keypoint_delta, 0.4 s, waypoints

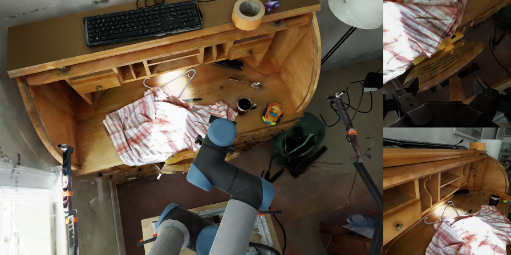R 85 825 204, 1 100 10, 95 2 -30, 85. Camera 1260, 0 94 33, 100 0 0

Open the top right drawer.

R636598523497495517505494554
